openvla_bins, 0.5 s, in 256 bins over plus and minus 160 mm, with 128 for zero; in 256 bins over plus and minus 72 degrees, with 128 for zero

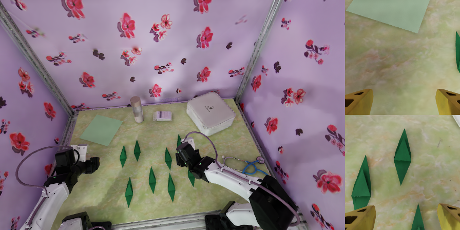R 69 200 874, -12 -5 99, 98 -15 11, 59. L -408 222 844, -3 -8 100, 100 -4 3, 60. Camera 902, 0 -64 -77

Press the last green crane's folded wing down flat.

232 136 128 124 137 135 162 128 127 127 129 128 128 163
